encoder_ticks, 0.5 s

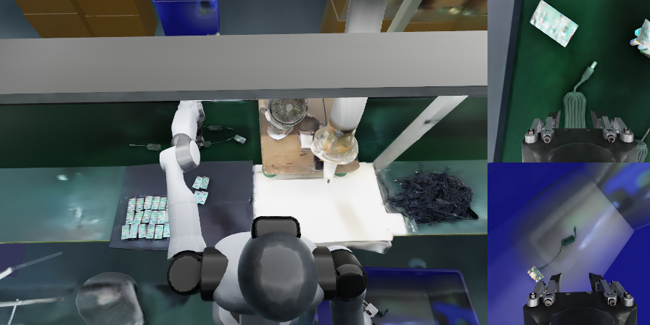R joints -109 80 55 61 36 -11 10, -202 -580 403, -7 -51 -86, -69 -59 41, 44. L joints 148 78 -44 -27 100 -6 -66, 673 279 768, 1 -4 -100, 98 21 1, 49. Camera -37 57 1927, 45 0 -89, -2 -100 -1
804,2953,2674,2747,2452,1927,2158,44,3733,2935,1546,1738,3187,1976,1293,49

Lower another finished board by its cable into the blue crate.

784,2954,2671,2782,2458,1918,2165,44,3741,2930,1506,1741,3224,1966,1294,0
